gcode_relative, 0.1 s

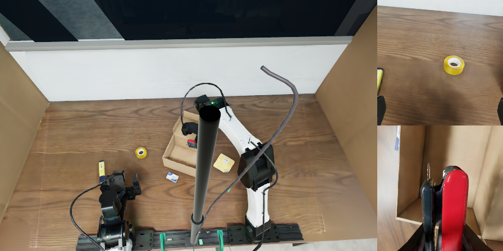R 341 -53 175, -9 24 -97, 96 -25 -15, 29. L 217 262 154, 93 3 -36, 5 -100 6, 93. Camera -119 28 1008, 56 -4 -83, -5 -100 1

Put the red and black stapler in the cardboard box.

T1 G91 G1 X-1.6 Y5.5 Z-9.8 A-0.1 B0.6 C-1.0 S21.7
